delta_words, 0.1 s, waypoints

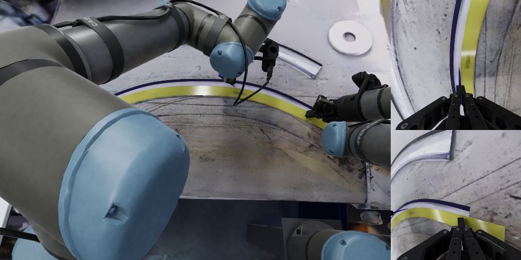R 341 734 303, -44 86 24, 76 50 -41, 0. L 80 695 415, -16 99 2, -16 -1 -99, 5. Camera 752, -2 95 33, 100 2 0

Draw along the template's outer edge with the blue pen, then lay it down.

R near 1 tipaway 0 L left 12 up 2 away 1 ccw 1 close 5
